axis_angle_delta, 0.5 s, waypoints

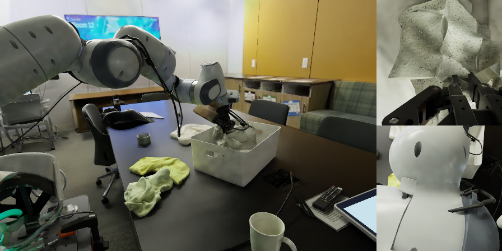R 808 348 174, 34 17 -93, -12 98 13, 17. Camera 269 -441 505, 38 88 -29, 91 -41 -5

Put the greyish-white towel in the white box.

position: 1.2 0.0 -1.5; rotation: -0.25 -0.94 -0.23 1.8; gripper: 5.8
